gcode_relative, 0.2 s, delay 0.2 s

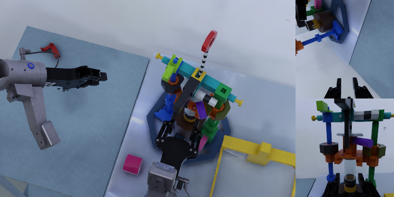R 463 -2 118, 99 -4 10, -4 -100 -1, 39. L 507 207 112, 46 -64 -61, -15 62 -77, 24. Camera 104 -29 1031, 39 12 -91, 29 -96 0

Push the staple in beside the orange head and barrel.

T1 G91 G1 X-12.3 Y1.5 Z8.7 A5.1 B1.5 C11.9 S39.1
T2 G91 G1 X14.7 Y33.5 Z-13.3 A8.1 B5.7 C5.4 S24.2
